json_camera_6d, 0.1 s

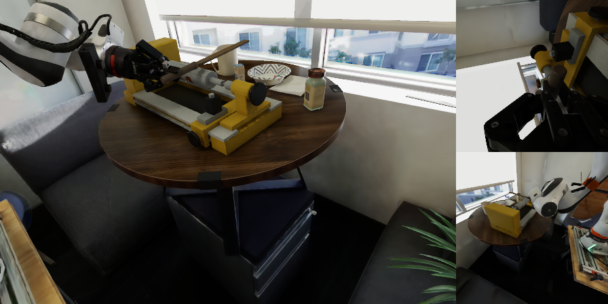R -132 -192 625, 96 24 -13, -6 65 76, 20. Camera 370, -11 -79 -60
{"arm": {"position": [-0.132, -0.192, 0.625], "rotation": [-0.268, 0.720, -0.640, -0.064, 0.650, 0.758], "gripper": 0.020}}

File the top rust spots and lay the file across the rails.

{"arm": {"position": [-0.181, -0.176, 0.587], "rotation": [-0.263, 0.703, -0.660, -0.081, 0.666, 0.741], "gripper": 0.000}}
